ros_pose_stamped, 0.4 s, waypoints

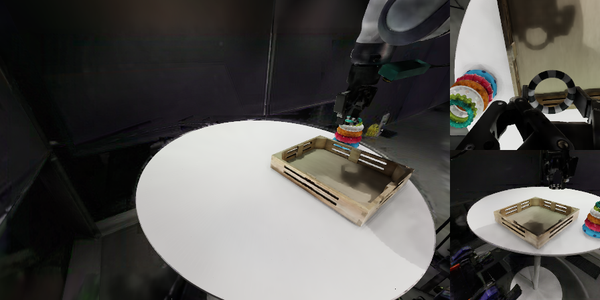R 562 -53 169, 3 -4 -100, 10 99 -3, 60. Camera 283 553 379, 77 -41 -49, -49 -87 -4
pose: {position: {x: 0.5620, y: -0.0530, z: 0.1691}, orientation: {x: 0.049, y: 0.998, z: -0.018, w: 0.018}}
gripper: {position: 0.0600}

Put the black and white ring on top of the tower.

pose: {position: {x: 0.6118, y: -0.1761, z: 0.1655}, orientation: {x: 0.036, y: 0.999, z: 0.000, w: 0.003}}
gripper: {position: 0.0198}
